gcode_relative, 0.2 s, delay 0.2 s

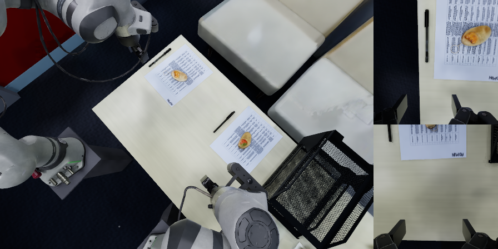R 325 -263 205, 0 0 -100, -7 -100 0, 84. L 519 320 168, 0 1 -100, -8 -100 -1, 70. Camera 340 -113 852, 14 12 -98, 67 -75 0

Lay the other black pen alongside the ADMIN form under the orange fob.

T1 G91 G1 X0.0 Y0.0 Z0.0 A0.0 B0.0 C0.0 S84.2
T2 G91 G1 X-20.8 Y-1.0 Z13.2 A0.0 B0.0 C0.2 S88.0
